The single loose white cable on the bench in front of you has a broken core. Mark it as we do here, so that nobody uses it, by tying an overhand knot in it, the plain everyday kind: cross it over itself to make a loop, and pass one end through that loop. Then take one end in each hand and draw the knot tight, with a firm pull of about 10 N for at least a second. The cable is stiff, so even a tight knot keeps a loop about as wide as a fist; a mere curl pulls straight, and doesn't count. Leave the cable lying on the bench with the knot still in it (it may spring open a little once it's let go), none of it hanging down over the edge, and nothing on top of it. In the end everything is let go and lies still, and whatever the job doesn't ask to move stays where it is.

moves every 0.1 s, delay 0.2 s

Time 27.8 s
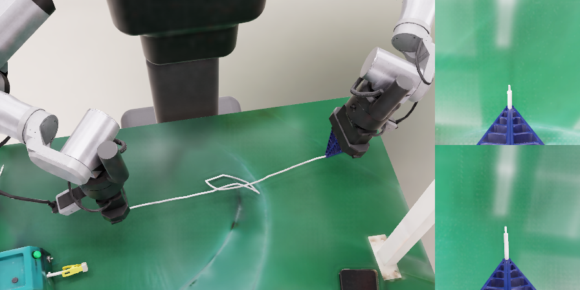C559 R446765366499600500468500595003e387688396 L565765401475596493528500404003e603683467

R495499499500502499498 L509500502
R494499499 L510500503
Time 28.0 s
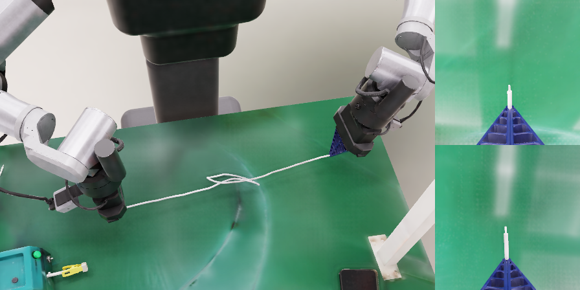C559 R445764366499600500470499596003e386687397 L567765401475596493528500404003e604682468

R492499498499501500498 L510500503
R490499497 L512501503
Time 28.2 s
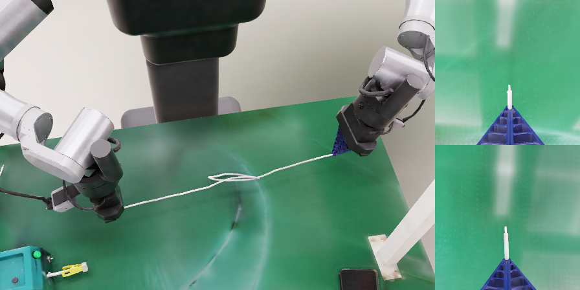C559 R444764367501600501472499596002e384687398 L569765402474596493528500404003e604681469

R488499496 L513501503
R491499496 L510500502
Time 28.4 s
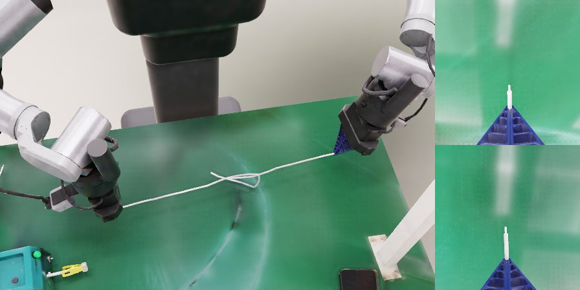C559 R443764366501600500472500596003e384686398 L570765402474596493528500404003e604680469

R494499496 L506500501
R494500497 L506500501
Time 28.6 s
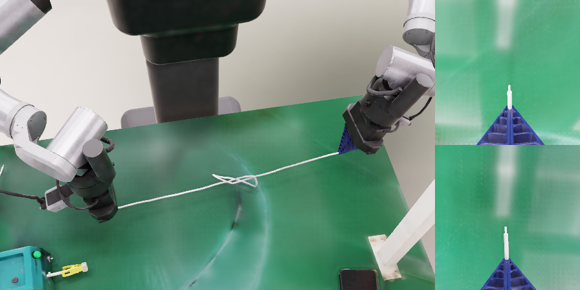C559 R440764366500600500472500596003e382685399 L572765403475596493528500404003e604680470

R493500497 L507500502
R494499497 L507500501
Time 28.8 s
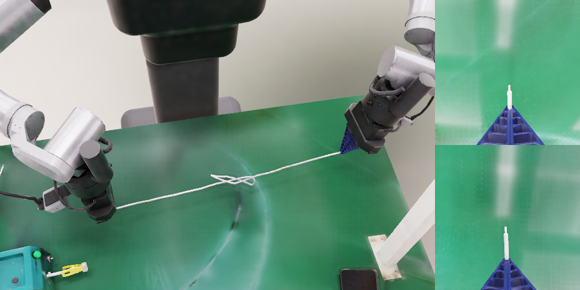C559 R440764366500600500472500596003e382685399 L573765403475596493528500404003e604679470

R496499497 L504500501
R498499498
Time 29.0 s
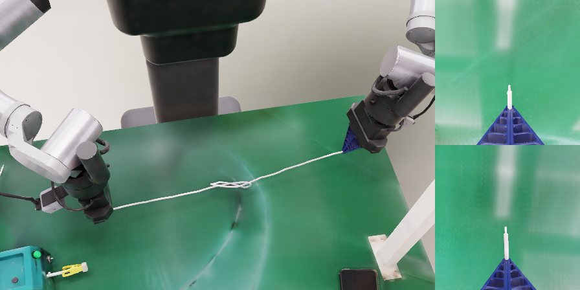C559 R438764365500600500472500596003e381685400 L575765403475596493528500404003e604679471

R499500498
R500499498
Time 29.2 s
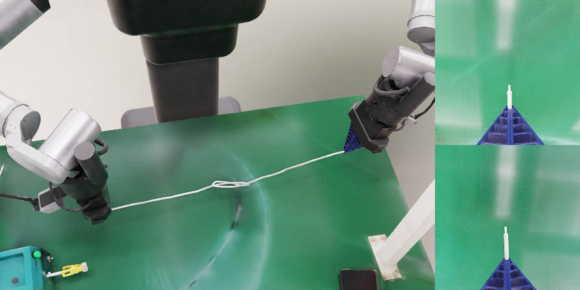C559 R438764365500600500472500596003e381684400 L575765404475597493528501404003e604679471

hold
hold
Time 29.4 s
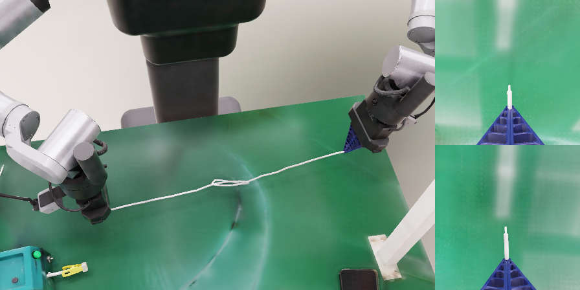C559 R437764365500600500472500596003e381684400 L575765404475597493528500404003e604679471

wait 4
R498500499 L502500500
R496500498 L504500501
R496500499 L504501501
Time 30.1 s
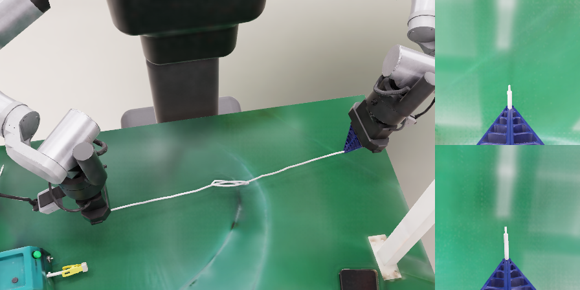C559 R437764365500600500472500596003e381684400 L575765404475596493528500404003e604678471

R497501500 L503501500
R498501500 L502501500
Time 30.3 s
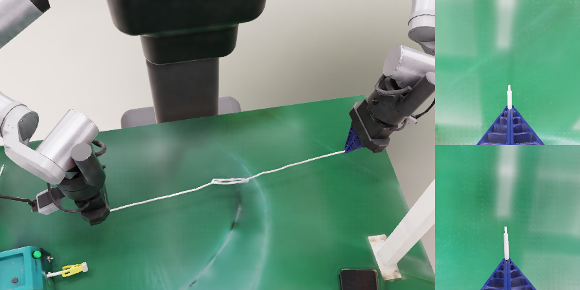C559 R437764364500600500472500596003e381684400 L576765404474596493528500404003e604678471

R498501500
R498501500
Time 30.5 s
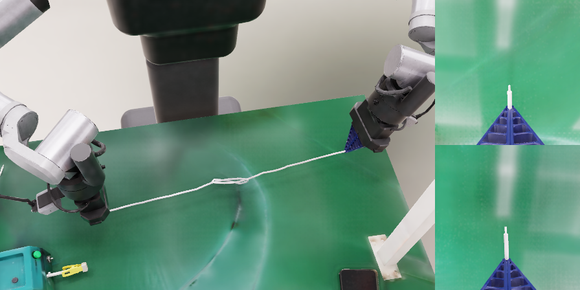C559 R437764364500600500472500596003e381684400 L576765404474596493528500404003e604678471

R498501500
R498501500
R498501500
R498501500
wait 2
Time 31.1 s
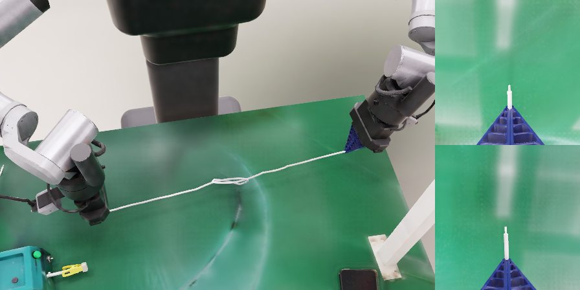C559 R437764364500600500472500596003e381684400 L576765404474596493528500404003e604678471

R497500500 L503500501
R496500499 L504500501
